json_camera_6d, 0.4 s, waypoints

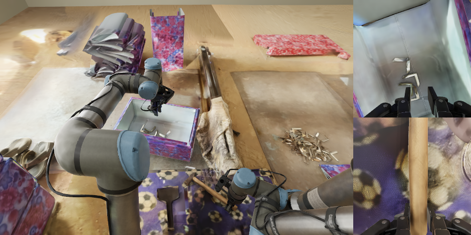R 270 440 929, 2 67 74, 62 -59 52, 27. L -107 -30 1038, 0 68 73, -49 64 -60, 30. Camera 1005, 0 -68 -73
{"right": {"position": [0.270, 0.440, 0.929], "rotation": [-0.787, -0.449, 0.423, 0.617, -0.591, 0.520], "gripper": 0.027}, "left": {"position": [-0.107, -0.030, 1.038], "rotation": [0.874, 0.356, -0.332, -0.486, 0.639, -0.596], "gripper": 0.030}}

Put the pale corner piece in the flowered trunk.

{"right": {"position": [0.271, 0.443, 0.933], "rotation": [-0.787, -0.448, 0.424, 0.616, -0.590, 0.521], "gripper": 0.000}, "left": {"position": [-0.107, -0.030, 1.037], "rotation": [0.873, 0.356, -0.334, -0.488, 0.638, -0.596], "gripper": 0.030}}
